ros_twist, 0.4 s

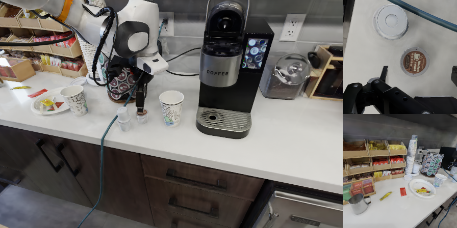R 566 -304 82, 0 16 -99, 95 31 5, 88. Camera 67 -593 473, 75 26 -62, 30 -95 -3

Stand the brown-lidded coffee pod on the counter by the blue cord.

twist: {linear: {x: 0.000, y: 0.000, z: 0.067}, angular: {x: 0.00, y: 0.00, z: 0.01}}
gripper: {position: 0.088}
